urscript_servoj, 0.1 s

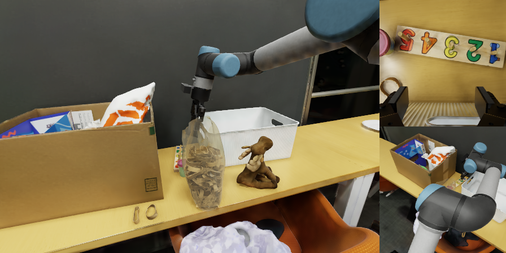R joints -190 -36 51 -108 -77 283, 857 36 161, 9 21 -97, 92 -39 0, 65. Camera 248 447 420, 79 -50 -34, -55 -84 -4
servoj([-3.3205, -0.6246, 0.8814, -1.8804, -1.3482, 4.9432])
rq_move(60)

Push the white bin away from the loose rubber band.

servoj([-3.3237, -0.6197, 0.8808, -1.8801, -1.3483, 4.9419])
rq_move(61)
